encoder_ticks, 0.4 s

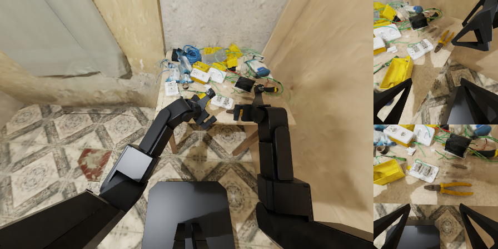R joints -5 8 -3 -109 -9 1 71, 546 -254 115, 67 0 -74, 0 -100 0, 99. L joints 19 -1 -28 89 18 -30 -56, 540 -83 113, 39 -69 -61, -87 -49 -1, 99. Torso joints 60. Base. Camera 218 22 552, 50 -1 -86, 0 -100 1
1996,2139,2008,813,1951,2055,2860,99,2261,2042,1730,3065,2257,1702,1413,99,60,0,0,2048

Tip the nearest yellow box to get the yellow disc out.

1996,2139,2009,813,1951,2056,2859,99,2260,2042,1731,3065,2257,1701,1413,99,60,19,7,2048
